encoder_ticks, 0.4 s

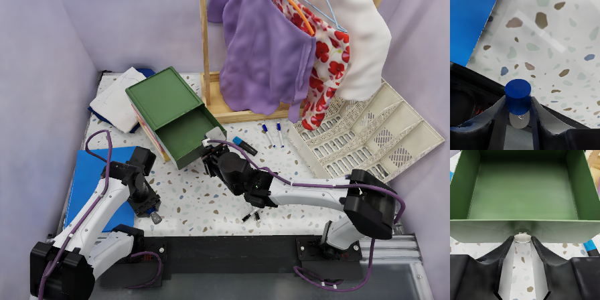R joints 66 90 52 23 30 7, 258 82 198, 80 56 -23, 58 -82 2, 22. L joints -16 57 38 -68 -5 -54, 113 255 82, 8 7 -99, 61 -80 -1, 26. Camera -157 31 973, 48 -1 -88, -1 -100 1
2801,3068,2639,2305,2393,2124,22,1860,2699,2484,1277,1993,1439,26

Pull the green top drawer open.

2817,3042,2619,2299,2411,2126,0,1860,2699,2484,1277,1993,1439,0
